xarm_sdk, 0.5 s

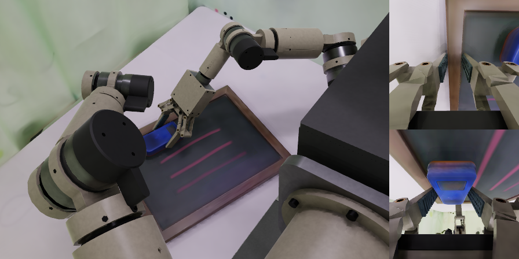R 449 23 38, 18 63 -76, -96 30 1, 55. L 472 161 27, 0 0 -100, -31 -95 0, 25. Camera 43 396 861, 36 -44 -82, -78 -63 0
right.set_servo_cartesian([449.4, 23.1, 38.4, 178.9, 40.6, -107.9])
right.set_gripper_position(622)
left.set_servo_cartesian([471.9, 161.1, 26.6, -179.9, 0.3, -18.1])
left.set_gripper_position(279)

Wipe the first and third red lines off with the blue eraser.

right.set_servo_cartesian([451.4, 22.8, 51.4, 179.3, 40.4, -107.6])
right.set_gripper_position(565)
left.set_servo_cartesian([471.9, 161.1, 26.6, -179.9, 0.3, -18.2])
left.set_gripper_position(0)
